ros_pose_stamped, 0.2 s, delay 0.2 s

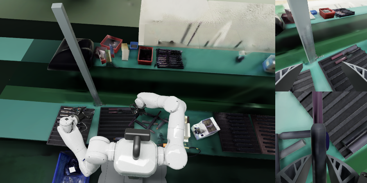R 418 -1 122, -4 8 -100, 56 83 5, 26. L 363 412 235, 76 -31 -57, -37 -93 1, 90. Camera -154 2 1423, 52 2 -85, 7 -100 2
right_pose: {position: {x: 0.4181, y: -0.0013, z: 0.1219}, orientation: {x: -0.294, y: -0.955, z: -0.035, w: 0.032}}
right_gripper: {position: 0.0261}
left_pose: {position: {x: 0.3632, y: 0.4120, z: 0.2352}, orientation: {x: 0.870, y: -0.165, z: 0.455, w: 0.094}}
left_gripper: {position: 0.0898}

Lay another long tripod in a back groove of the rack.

right_pose: {position: {x: 0.4387, y: 0.0891, z: 0.0920}, orientation: {x: -0.530, y: -0.844, z: -0.074, w: 0.034}}
right_gripper: {position: 0.0003}
